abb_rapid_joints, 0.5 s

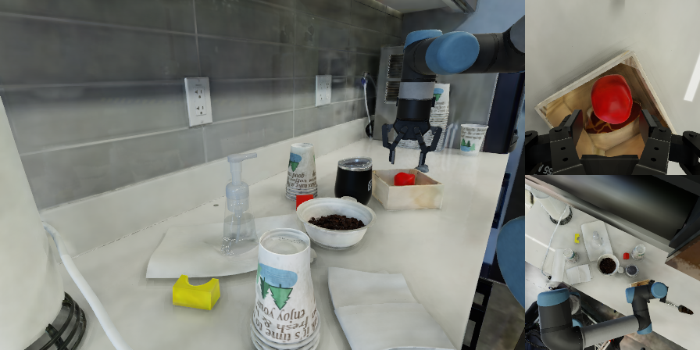R joints -221 -85 113 -118 -90 25, 451 -213 104, 0 1 -100, -92 -40 0, 55. Camera 96 532 317, 76 -57 -32, -61 -79 -3
MoveAbsJ [-220.8,-85.0,113.3,-118.0,-89.8,25.5], vmax, fine, tool0;
g_MoveTo 55.1;

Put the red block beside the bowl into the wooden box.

MoveAbsJ [-199.9,-90.4,108.6,-114.5,-96.4,36.3], vmax, fine, tool0;
g_MoveTo 55.2;
